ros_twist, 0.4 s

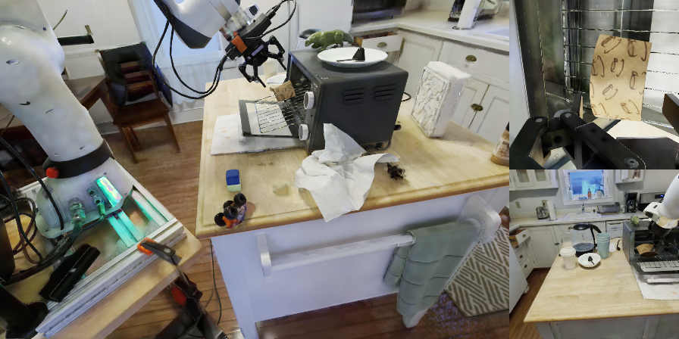R 575 -107 152, 43 -35 -83, -65 52 -56, 79. Camera -41 -652 404, 53 60 -60, 70 -71 -9

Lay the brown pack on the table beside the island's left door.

twist: {linear: {x: 0.011, y: -0.012, z: -0.023}, angular: {x: 0.00, y: 0.00, z: -0.04}}
gripper: {position: 0.079}
